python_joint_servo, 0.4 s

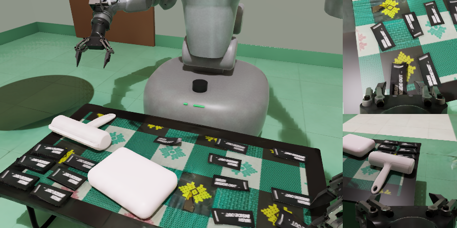R joints -111 78 74 136 16 -35 -41, 295 -346 133, 78 19 -59, 24 -97 0, 97. L joints -16 -62 66 -7 -29 -33 88, 609 369 50, -7 -39 -92, -98 18 0, 57. Camera 997 224 490, -78 -30 -55, -35 94 0
right.servo_j([-1.939, 1.367, 1.286, 2.366, 0.276, -0.616, -0.723])
right.gripper.move(0.097)
left.servo_j([-0.283, -1.086, 1.146, -0.131, -0.503, -0.576, 1.528])
left.gripper.move(0.057)

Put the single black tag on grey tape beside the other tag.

left.servo_j([-0.244, -1.105, 1.165, -0.159, -0.503, -0.548, 1.468])
left.gripper.move(0.058)
